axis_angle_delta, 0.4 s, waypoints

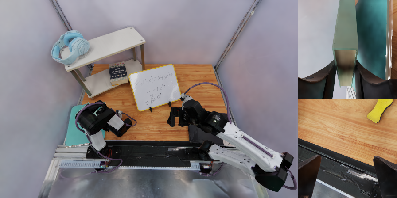R 156 -129 176, 49 41 -77, 24 -91 -33, 90. L 184 368 50, 58 80 -16, -1 -18 -98, 24. Camera -113 11 861, 51 2 -86, 2 -100 -1

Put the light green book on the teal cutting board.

right position: 0.0 0.0 0.0; rotation: 0.29 -0.92 0.26 0.1
left position: -2.0 1.3 -0.5; rotation: 0.34 0.93 0.14 6.9; gripper: 0.0
